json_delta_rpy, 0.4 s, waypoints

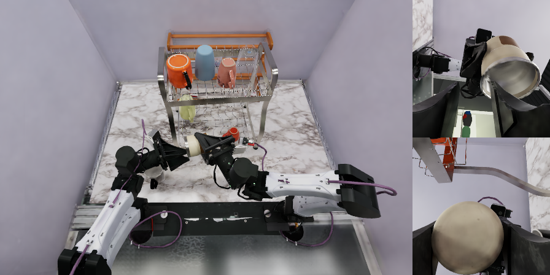R 203 54 283, 89 46 3, 4 -2 -100, 67. L 169 116 238, 41 -91 -1, 21 9 97, 43. Camera -113 42 855, 49 -1 -87, -1 -100 0

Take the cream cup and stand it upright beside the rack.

{"right": {"position": {"x": 0.0, "y": -0.1, "z": 0.2}, "rotation": {"roll": -0.7, "pitch": 0.2, "yaw": 0.3}, "grip": 0.30}, "left": {"position": {"x": 4.8, "y": -22.6, "z": 9.9}, "rotation": {"roll": 0.2, "pitch": -2.6, "yaw": 0.7}}}
